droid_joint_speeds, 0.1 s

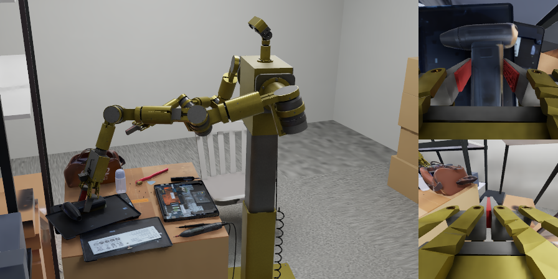R joints -81 59 -137 118 -8 -35 -142, 618 -217 95, 80 51 -31, 54 -84 0, 0. L joints -163 -93 130 -19 -21 72 -45, 762 443 46, 35 17 -92, 44 -90 0, 50. Torso joints 391. Base. Head 0 43. Camera 511 2003 852, -12 -93 -34, -99 13 0

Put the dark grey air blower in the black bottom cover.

[0.00, 0.00, 0.00, 0.00, 0.00, 0.00, 0.00, 1.00, -0.02, -0.02, 0.00, 0.04, 0.00, -0.01, -0.01, 0.25, 0.000, 0.000, 0.000, 0.00, 0.00, 0.00]
